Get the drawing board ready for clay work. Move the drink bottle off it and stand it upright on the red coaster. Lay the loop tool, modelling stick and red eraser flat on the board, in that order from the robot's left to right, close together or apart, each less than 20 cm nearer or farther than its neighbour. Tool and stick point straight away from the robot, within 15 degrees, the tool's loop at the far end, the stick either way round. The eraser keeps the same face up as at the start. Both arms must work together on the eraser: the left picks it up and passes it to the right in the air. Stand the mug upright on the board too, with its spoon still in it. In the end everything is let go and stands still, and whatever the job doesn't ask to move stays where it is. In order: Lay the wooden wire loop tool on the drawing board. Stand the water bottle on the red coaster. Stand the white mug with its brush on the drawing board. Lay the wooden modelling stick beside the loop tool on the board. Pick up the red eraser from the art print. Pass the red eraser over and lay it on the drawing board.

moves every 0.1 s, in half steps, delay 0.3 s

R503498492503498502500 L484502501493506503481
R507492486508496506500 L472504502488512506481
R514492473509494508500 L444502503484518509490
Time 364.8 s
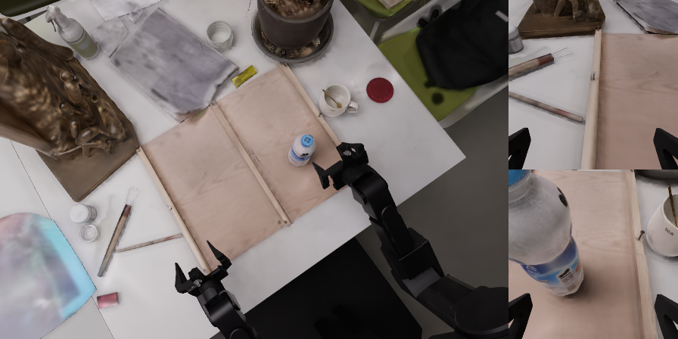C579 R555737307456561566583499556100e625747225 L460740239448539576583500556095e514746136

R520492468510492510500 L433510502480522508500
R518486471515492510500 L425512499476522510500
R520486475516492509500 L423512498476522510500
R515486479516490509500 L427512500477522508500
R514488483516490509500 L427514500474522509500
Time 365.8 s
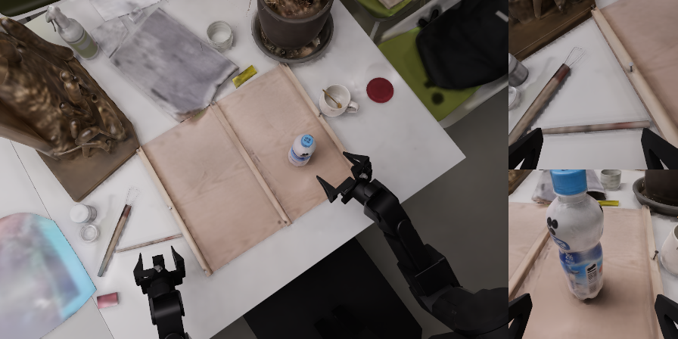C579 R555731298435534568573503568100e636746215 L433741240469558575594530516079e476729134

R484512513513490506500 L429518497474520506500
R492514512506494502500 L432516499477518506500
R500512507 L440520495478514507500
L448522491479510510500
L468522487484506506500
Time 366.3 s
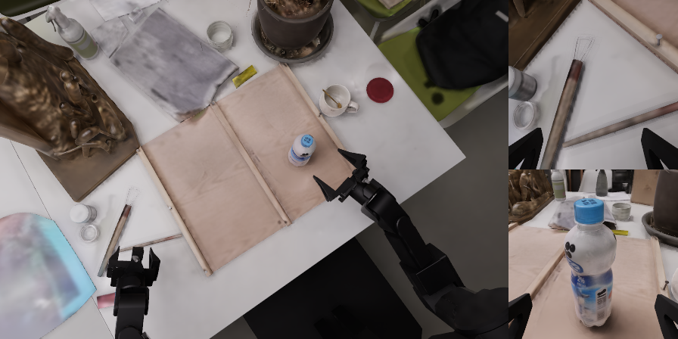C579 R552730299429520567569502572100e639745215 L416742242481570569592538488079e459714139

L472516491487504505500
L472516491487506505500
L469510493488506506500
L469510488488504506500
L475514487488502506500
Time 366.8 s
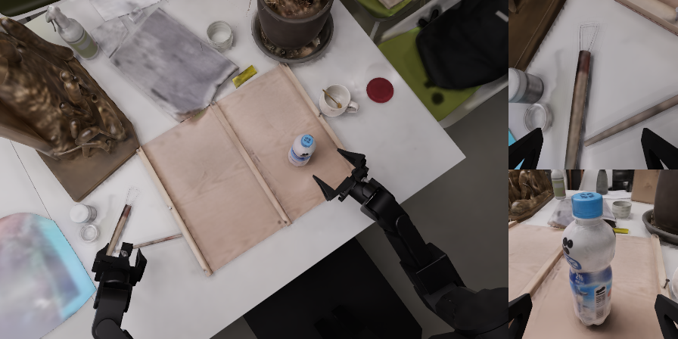C579 R552730299429521567569501573100e639745215 L411744242484574565590539478079e454707144

L476516488488504506500
L479512492489506505500
L475508490489502505500
L482508487491498503500
L489512488492498504500
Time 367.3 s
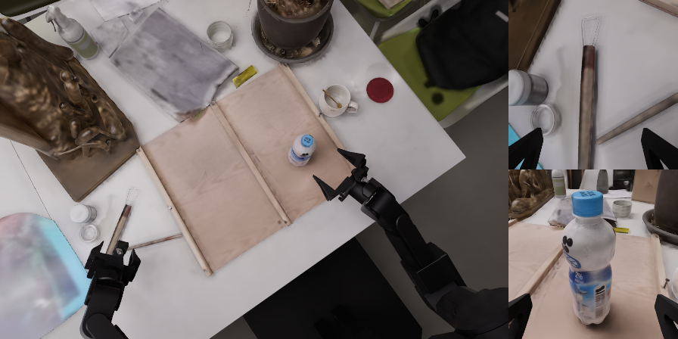C579 R552730299429521567568501573100e639745216 L407745243485576563587540472079e451703147

L494512488495500504500
L495512489495500504500
L494512488492500504500
L494512488492500504500
L496508492
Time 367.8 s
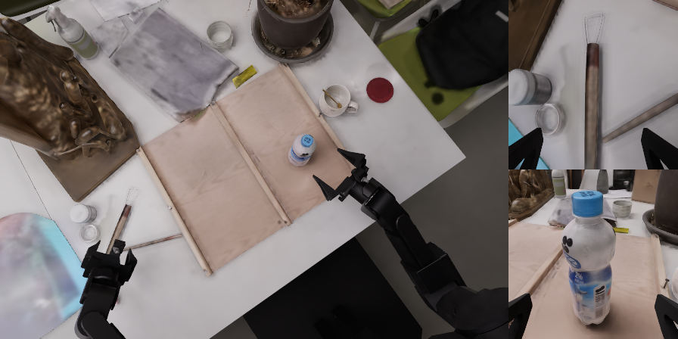C579 R552730299429521567568501573100e639745216 L405744243484577562587540472079e450701149

L495506494
L498504496
hold
hold
hold
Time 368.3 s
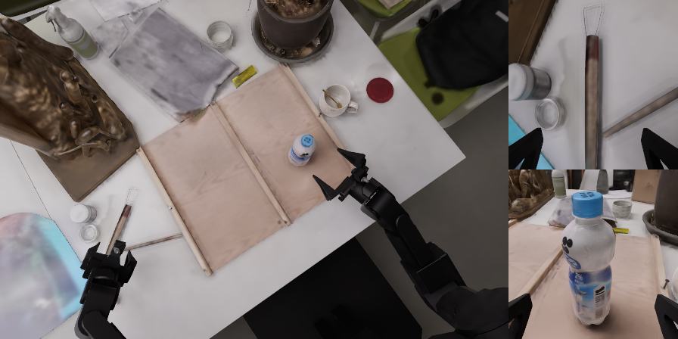C579 R552730299429521567568501573100e639745216 L404746241483578560586541471079e450701149

R488506504 L497504501493498503500
R475512507 L494510501485494504500
R468528514 L495512511482492505500
R466544520 L500514524484494506500
R464556524 L506532543491498503460
R460556523 L504546554498500499460
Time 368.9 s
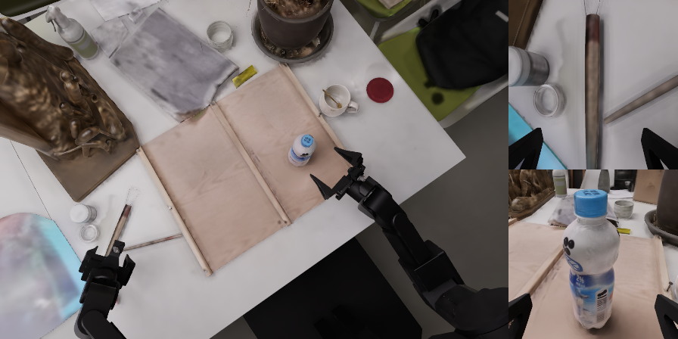C579 R548733302428520567568499573100e637745219 L401748239476584548586541471079e450701152

R459544520 L501556554501500496473
R462536520 L499558548499500497493
R462526520 L497550532
R460522519 L498542523
R461520517 L494534515
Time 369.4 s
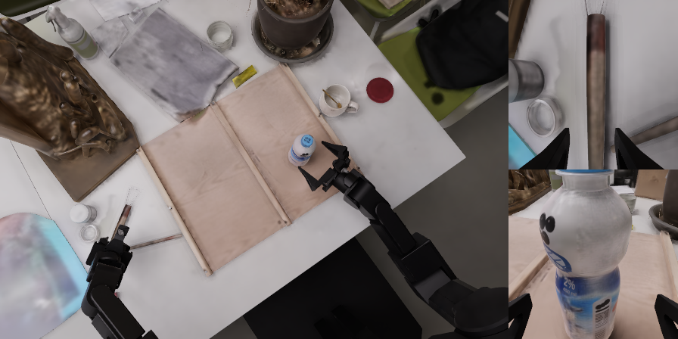C579 R542742309429521567568499573100e632746224 L400758248474585547585542470036e450700162

R465520515 L495530514
R475512505 L501518513
R482506495 L506508512
R488504489 L509504511
R488504489 L511504512
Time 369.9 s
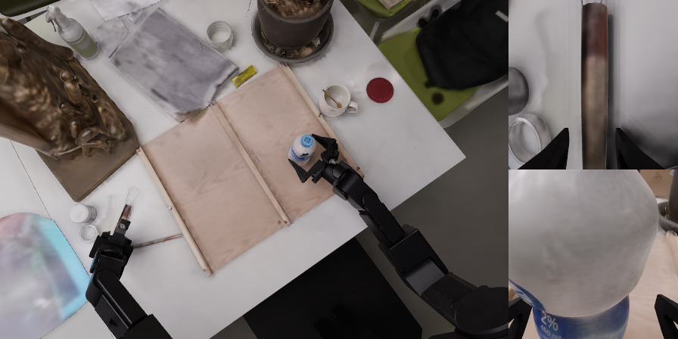C579 R536746315429521567568499573100e626746229 L397765250475585546586541470037e450697171

R490504490 L509504511
R488502489 L511504512
R493502493499500502460 L511504512499502497463
R498502496500500500460 L511504512499502497463
R499502497500500500464 L506500512500500500478
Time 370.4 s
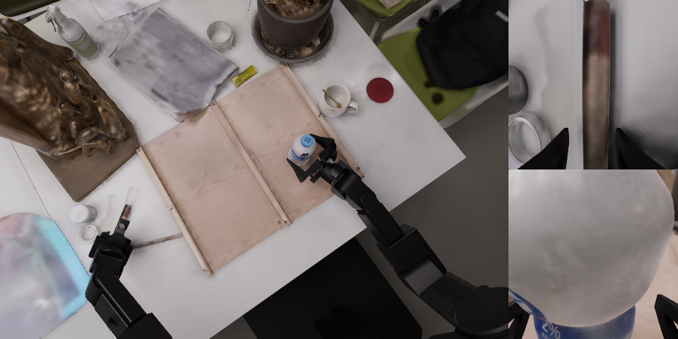C579 R535746314429521567568500573100e626746229 L397765250475585546586541470037e450697171

R499502497500500500485 L505498506500500500480
R499502497500500500490 L505500503501502498480
R499502497499500502491 L502498504503500499480
R499502497499500502491
R500478500 L502476501
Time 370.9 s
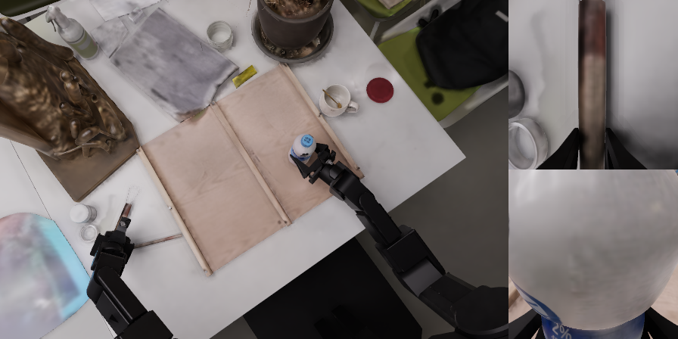C579 R535746313428521567568500573058e625746228 L398766252475586545586541470021e450697172

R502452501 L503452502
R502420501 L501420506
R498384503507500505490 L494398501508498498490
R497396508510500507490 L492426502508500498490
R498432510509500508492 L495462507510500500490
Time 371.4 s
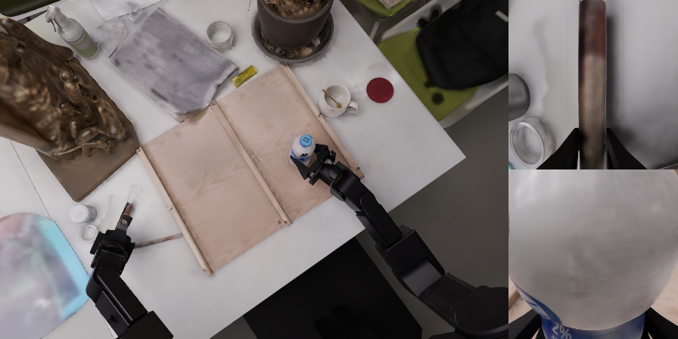C579 R535744312429527565568501574058e624746229 L399760252475587542586540468021e450697171

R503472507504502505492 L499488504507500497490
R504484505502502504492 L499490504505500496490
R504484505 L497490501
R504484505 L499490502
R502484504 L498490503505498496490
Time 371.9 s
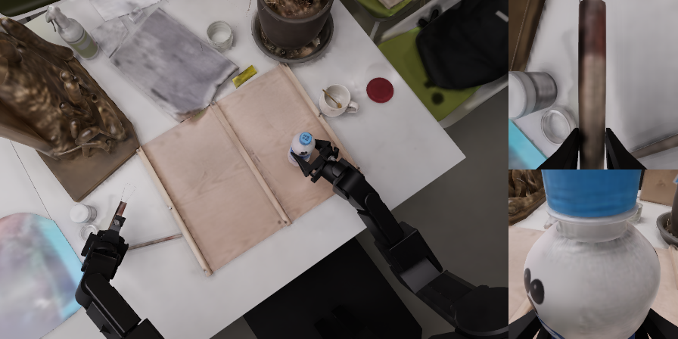C579 R534733312428523566568501574057e623746231 L398752252475586544585541468021e449696168

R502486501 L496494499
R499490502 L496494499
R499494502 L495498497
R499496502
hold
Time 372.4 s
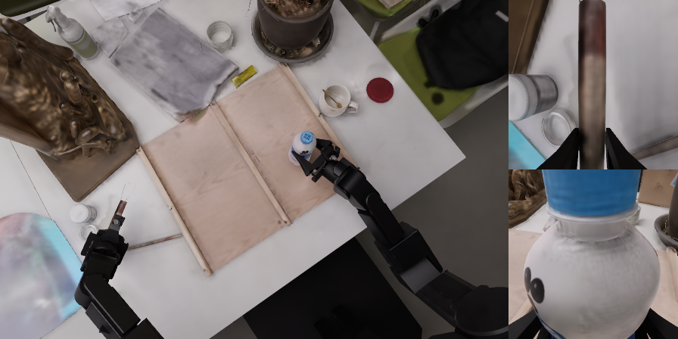C579 R534732313428522566568501573056e623746231 L399751252475586545586541469021e449696168

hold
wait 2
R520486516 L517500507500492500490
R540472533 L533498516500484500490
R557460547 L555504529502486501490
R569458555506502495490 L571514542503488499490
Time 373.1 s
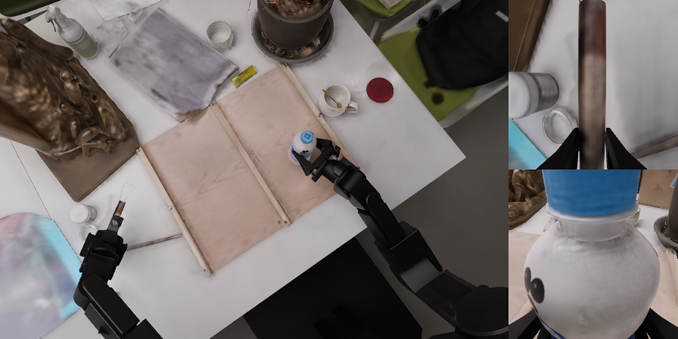C579 R535730313427522565567504574056e624745233 L397749251472586542588541475021e450699167

R567462554506502495490 L575506547506490499490
R545478536506502495490 L552502534
R545482536503502495490 L547502528503494499490
R552484541 L546502525500484500490
R571478559502504494490 L569508538504484498490
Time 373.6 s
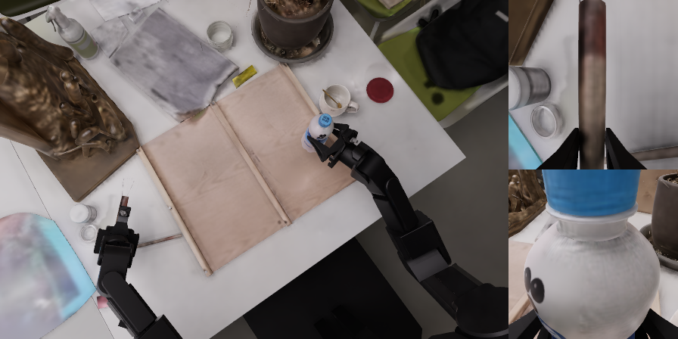C579 R546722323427520565567503574056e630742239 L406749256466586538590541488021e456708168

R556488549502506494490 L563510536504494498490
R551502543500504493490 L557506530503494499490
R554508545 L547500523500486500490
R578502564500504493490 L560504529502484501490
R561500552500506493490 L554508530502494501490
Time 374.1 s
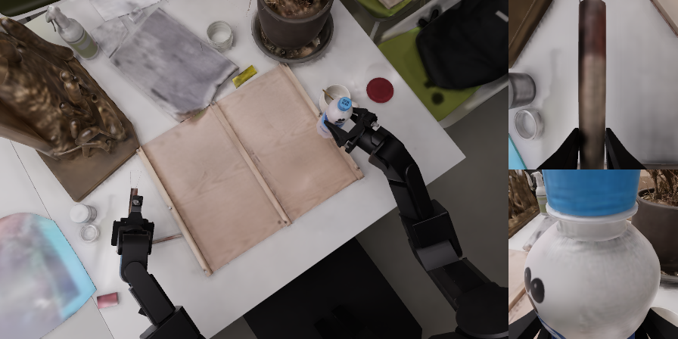C579 R555716330426519565566503575056e637738244 L414749260461586533591541503021e462715172

R556508546499504494490 L549508524499494502490
R557512547 L537504513497482505490
R581514566498506492490 L550502523498482506490
R564508552498506492490 L552508524499494504490
R556506546499504494490 L547506520499492504490
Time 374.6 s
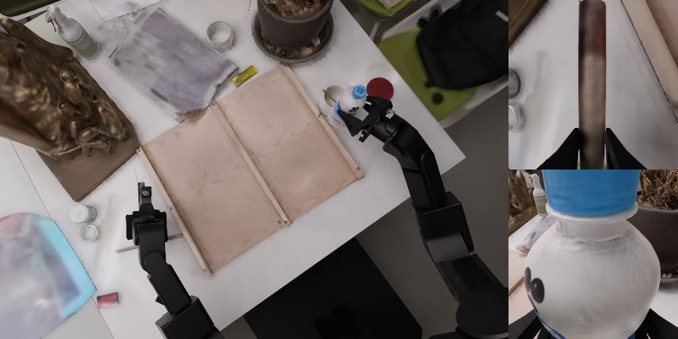C579 R567716340426519564566502575056e643734249 L423749265458586528591539517021e468720177

R557510547 L538504512495482507490
R582512564499506494490 L555504526497484505490
R567508551499506494490 L552504526498492503490
R560512547496506495490 L547504520498492503490
R562514548 L541502514497484508490
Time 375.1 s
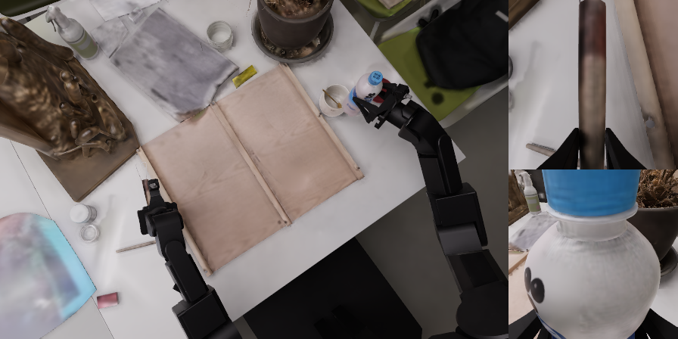C579 R579715350427519565567501575056e649728253 L433749270456587522588538529021e475723183

R582514561496506495490 L556504524498482506490
R571510549497506493490 L553508525498494503490
R559526541499506494490 L551512521495492504490
R555546540 L544516514494482505490
R570562551495504494490 L564520527495484504490
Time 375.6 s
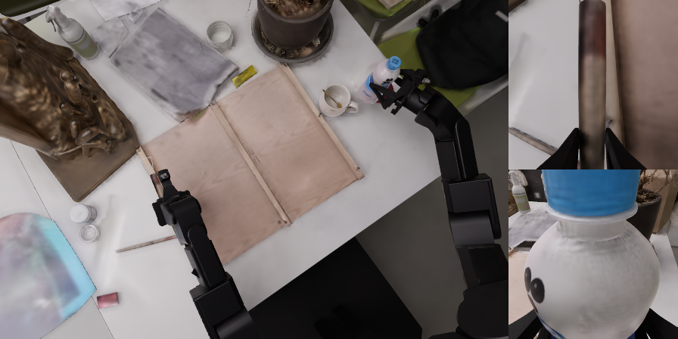C579 R589717358426518565567501575056e654722258 L442748274453586517583538541021e483725191

R559544538493506493490 L555512526496494502490e549508534
R552550531494506491490 L542520520495496504490e542508524
R540562523499502494490 L531530512497490505490
R550580530495504494490 L540540513495492504490
R546558522493506493490 L535526512
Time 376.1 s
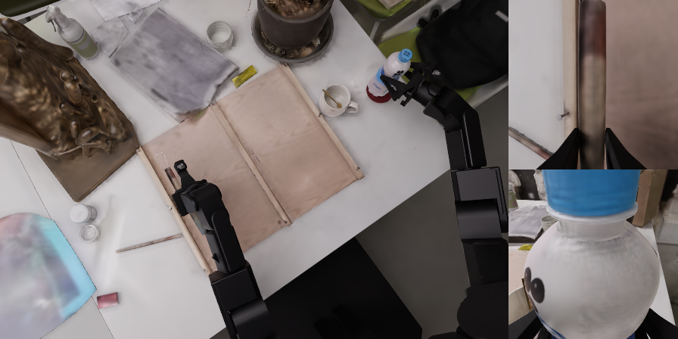C579 R596725365426516566567501575056e655718262 L451752278451587510577538551021e491726198

R541548519493506493490 L526524508
R533540516499502494490 L512528501495500507490
R536544515496504492490 L509532497494498505490
R535544510496504492490 L514528497495500504490
R530536506497502493490 L514522500497502505490
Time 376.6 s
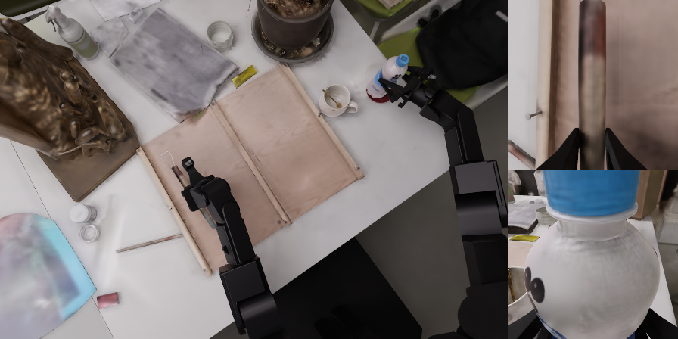C579 R599737368427517566567502574056e654716265 L455758281451587508576537554021e495726200

R527536507496504492490 L511520498497502505490
R527540504494504491490 L512520496495502504490e499502497
R526544501494504491490 L512520496495502504490e499502497
R527550499492504490490 L511520498495504504490
R528550498490504490490 L506518495
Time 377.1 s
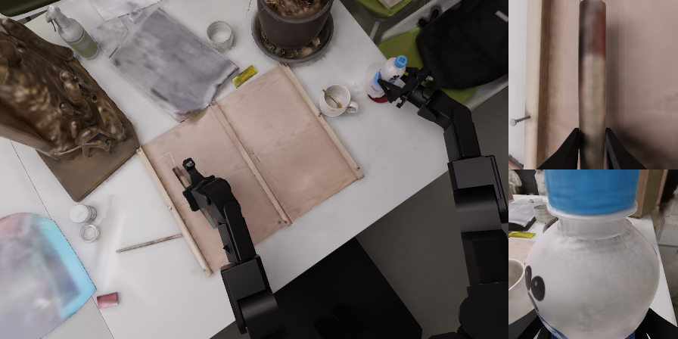C579 R600739369426515566567501575056e653714267 L455761281450586508575538555021e496726201

R528556498490504490490 L508518496
R529562496490504490490 L508518498
R529562496489506488490 L509518497
R531560494489506488490 L511514498
R533556494489506488490 L511508498e495500497
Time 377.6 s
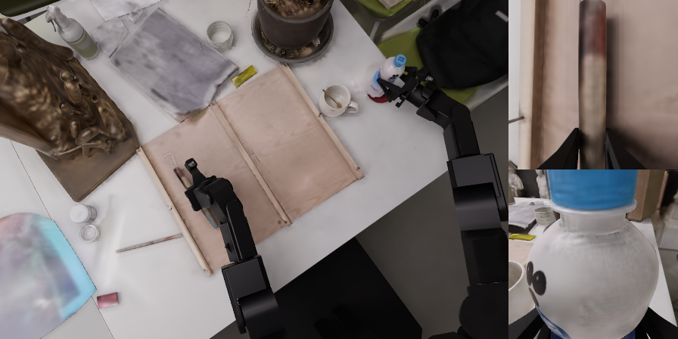C579 R599739370425512565566501575056e653713268 L455763281449586507574540553021e495726201

R535554495489506488490 L511508498e495500497
R535554495489506488490 L504506498
R535556495489506488490 L507506497
R533556494489506488490 L506504499
R533556494489506488490 L506504499
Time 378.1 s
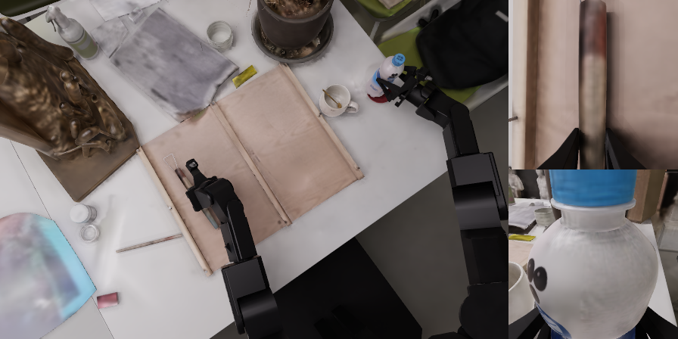C579 R599739371425512566566500575056e653713268 L456764281449586507575540553021e495726201

R533556494489506488490 L506504499
R535556495489506488490 L504504498
R535554495489506488490 L504504498
R535556495487506486490 L504504498
R535556495486506488490 L504504498
R535556495488506489490 L502504497
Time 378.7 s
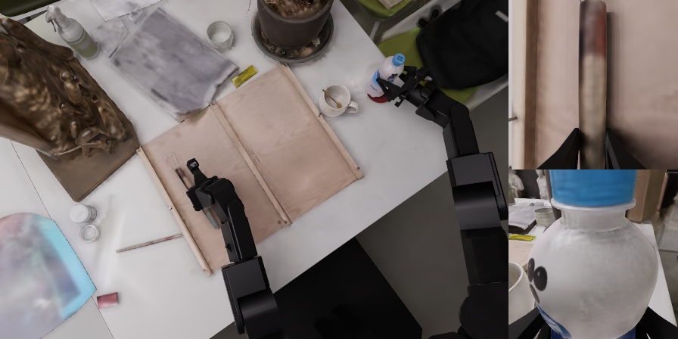C579 R599739370425512566566500575056e652713269 L456764281449586507575540553021e495726201

R536556493488506489490 L502504497
R533556494488506489490 L501504498
R533556494488506489490 L501504498
R533556494488506489490 L501504498
R536554493489506488490 L501504498
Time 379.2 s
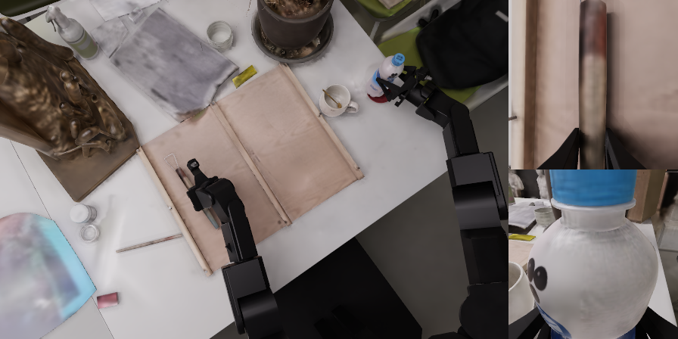C579 R599739371425512565566500575056e652713269 L456764281449586507575540553021e495726200

R536554493489506488490 L499504497
R536556493489506488490 L499504497
R533556494488506489490 L501504498
R518530495495502494540 L501500498500500500516
R503504499500500500540 L501498498500500500516
R500498500500498500535 L500498500500500500514
R504504498499500497514
R507508500 L503500502
R526506479 L502472501
R547504460 L498444499
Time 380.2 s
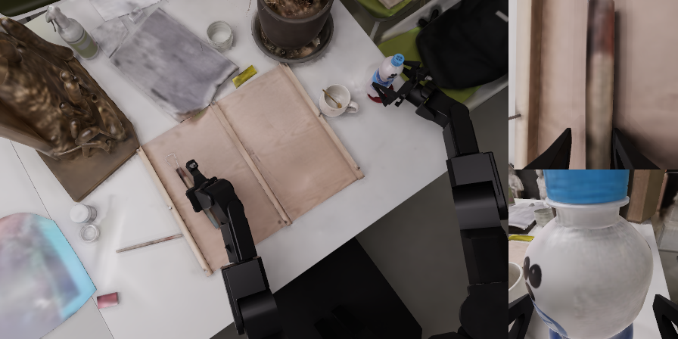C579 R599738371426512566566500575099e653714268 L456764280449586507574540553033e494726200

R568506445497500493500 L486424493503504502540
R578512440496500492500 L464408489507508505540
R581492449498500492500 L454406482509508504532
R564488442493504483500 L461430483508516498513
R546494430484508477500 L467448484505526496505
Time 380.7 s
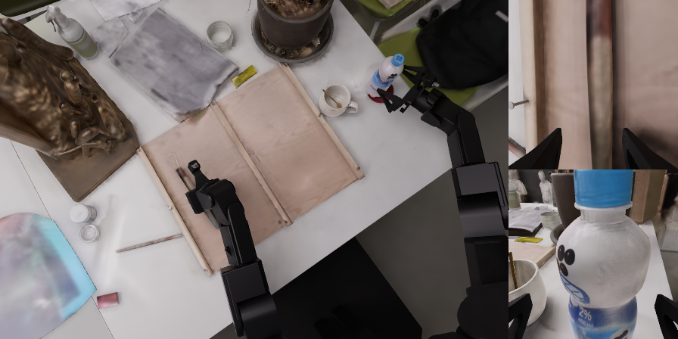C579 R605737363425510565566503575099e659716260 L456757277451587503577542548067e493727197

R522496430488504482500 L470460484504520498500
R506494431486504481500 L470466484506516495500
R501498425479508478500 L467466484503526495500
R495504433486502485500 L468468487505516496500
R479506442486502485500 L459470481503516499500
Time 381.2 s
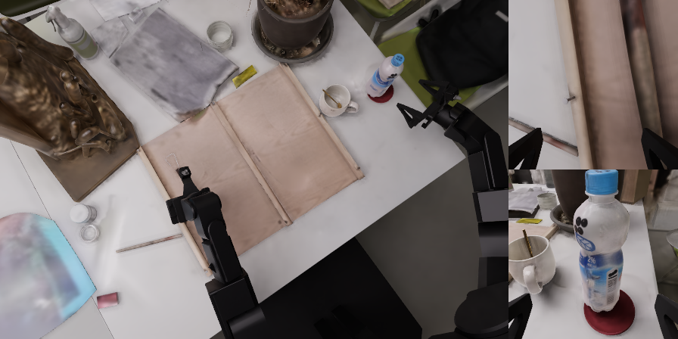C579 R616733349434531569573503569099e670718244 L451750271457590512588538527079e487728190

R476508447476510478500 L473474486501530496500
R445502452478506480500 L467474482502530494500
R425506472480504484500 L456472479502522497500
R428508489485502487500 L467470492504518498500
R424496504491500492500 L473470496504518498500
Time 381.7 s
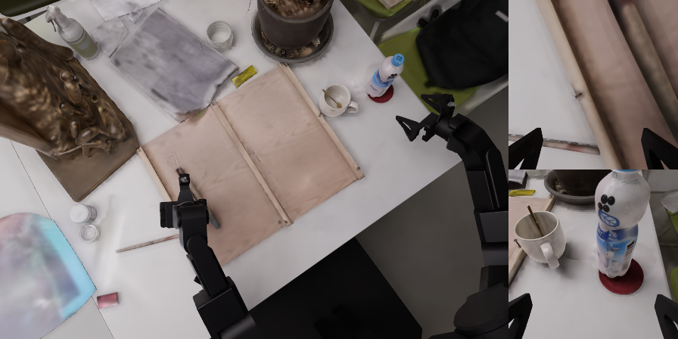C579 R612732338445550567578504562099e670721239 L446750266465592516594534506079e482728184

R432508511489504488500 L472468498505520496500
R422510514488504489500 L464468492502520497500
R448508505492500494500 L468468497503510499500e458468488
R452510506491500492500 L471470499503510499500e458466488
R449520511486504488500 L476472500501522498500
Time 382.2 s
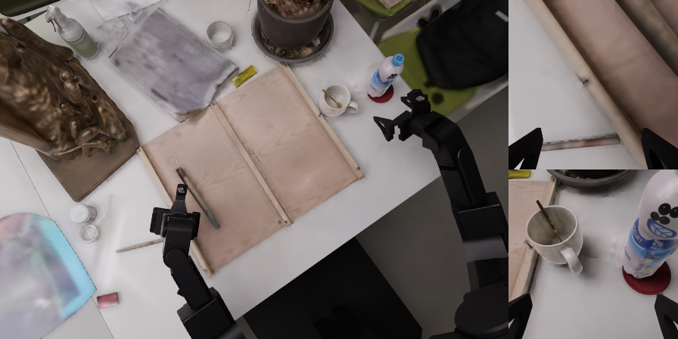C579 R594732340454563562582503558099e660725248 L443750261473594520594530485079e474725178

R420512517487502491500 L471472497502522497500
R453518511490504493500 L473472501503510499500
R459524510487504491500 L476472500503512499500e459460489
R455530512484506484500 L482474502502522497500e451450486
R423518520485504490500 L460470487498522503500
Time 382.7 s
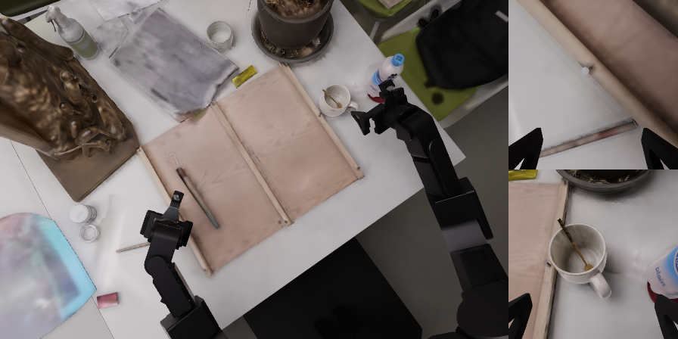C579 R579731343459570559583502556099e645726259 L439750258481596522593525472079e466718174

R452516510490502493500 L469470496502510501500
R489526502492502494500 L478474500502516497500
R516530499493502493500 L481476496500530493500e453436494
R516530499496502492500e519490504 L458472483496532495500e444418493
R514528497496502492500e521488505 L440470471493530500500
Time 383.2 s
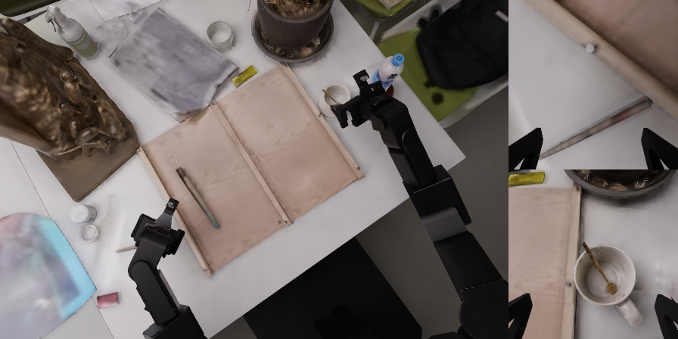C579 R568730346462574556584502554099e635725265 L438750255489597523586521453079e458710171

R517526497496500492500 L458474480497530493500
R523516506496502495500 L468478487497532493500
R516516501 L457478482494530498500e467424519
R508514498 L452476479494528498500e466410518
R504506498 L443474470492530504500
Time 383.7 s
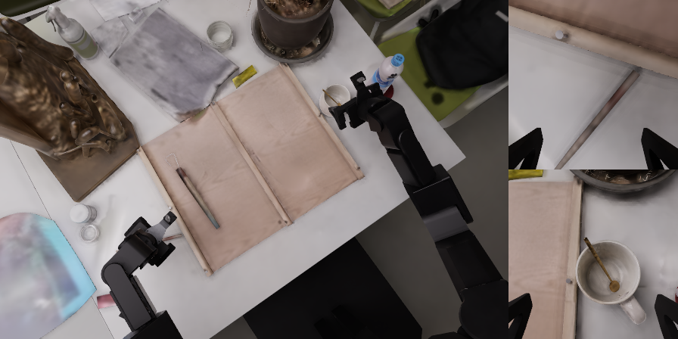C579 R568732345464576554584501554099e636725266 L433750249502598520569513428079e451697171

L453472477496532499500
Re514488507 L459472481493532503500
Re514488507 L456472479492528509500
R503498502 L462478481493522507500
R497498501 L469482486494510508500
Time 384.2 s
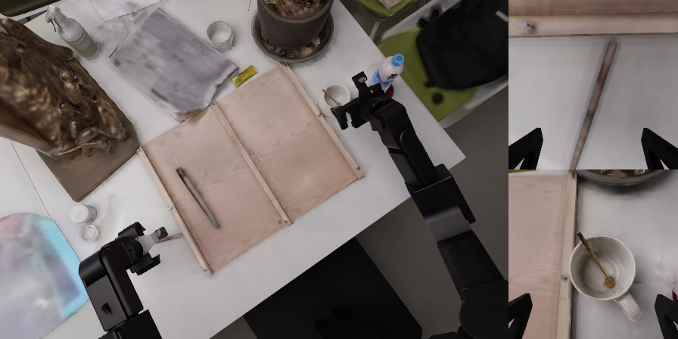C579 R569734345464577553585503553099e637724266 L427749244516598514546505411079e445680176

R496498499 L469478493497508508500
R496498499 L474476499501514503500e500452517
R496498499 L466474493498516506500e501448520
R496498499 L472472495499514504500
R496498499e510488507 L476478496499514504500
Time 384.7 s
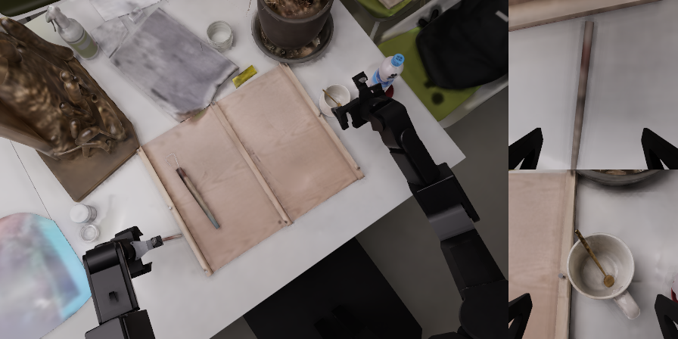C579 R570734345465577553585501553099e639723267 L423750239518598507532501405079e445668182

Re510488507 L478480500498508506500
R506496502 L481476506500502507500
R507494505 L484474513503502507500
R503496502 L487474515504502505500
R503498502 L486474513503502507500
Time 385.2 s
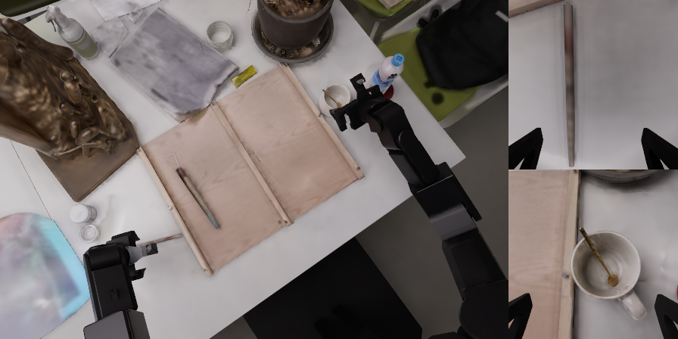C579 R569735345465577553584502554099e640722267 L421750237520598504526498403079e445664184

L485474514503502507500
L494480513505502503500
L498492506
hold
L502498504
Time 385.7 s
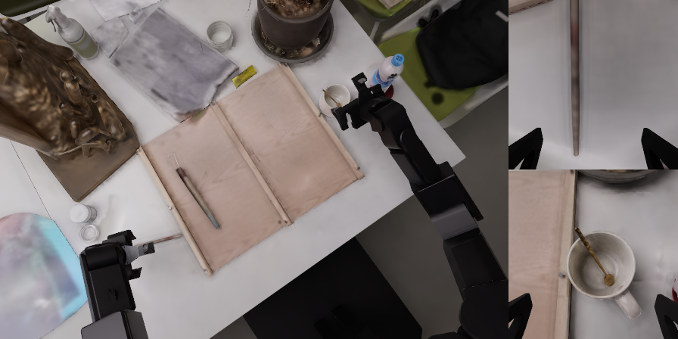C579 R570735345465577553584501553099e640721267 L419747238517598505526500403079e445663184

L502498504
hold
hold
hold
hold
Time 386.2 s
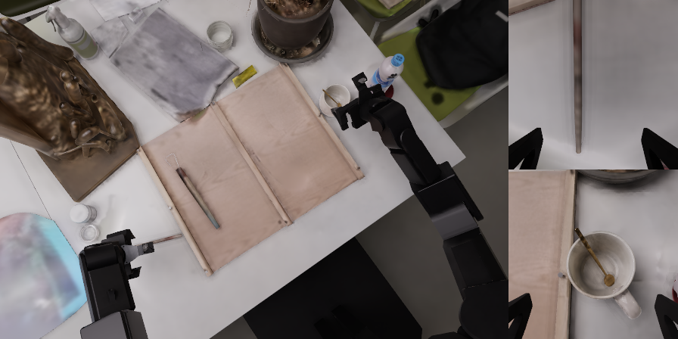C579 R570735345465577553585501553099e641721267 L420747238518598505526501403079e445663184

hold
R503504507500492500500 L498510510506502502500
R507508515500482500500 L495520521512502504500
R515524527499486497500 L506542516509500501460
R514534536499490497500 L518568505502498497460
R494544530 L527578504499496494463
R489552529 L529574511499496494484
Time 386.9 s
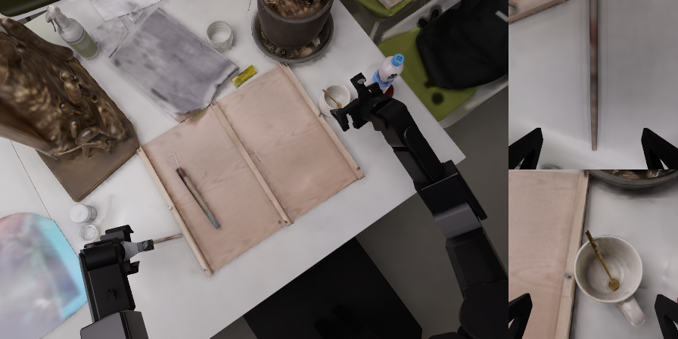C579 R570736347459576551578501562099e642720268 L418748242513598512523509403066e446665185

R483556525 L523558509499498494500
R478554521 L513548502499496494500
R468554514 L504542498499496497500
R463554511 L503544495498496496500
R476542503494500498500 L506534492498496496500
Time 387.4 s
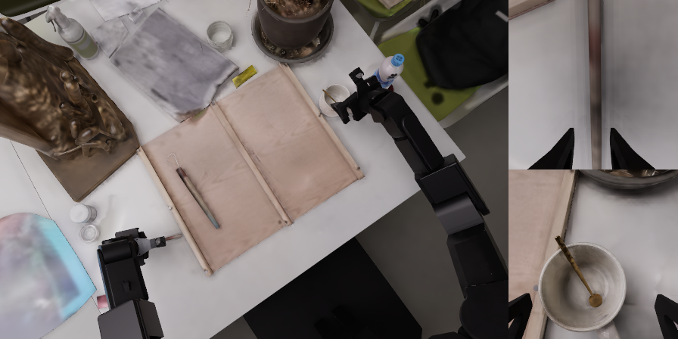C579 R569745355458575551577500564099e641717271 L422763245514598512522509403028e448673188

R487540491491502496500 L502520490
R489536485492500497500 L501510491
R489536485492500497500 L503510492
R489536485492498497500 L503510492
R489536485492498497500 L503510492
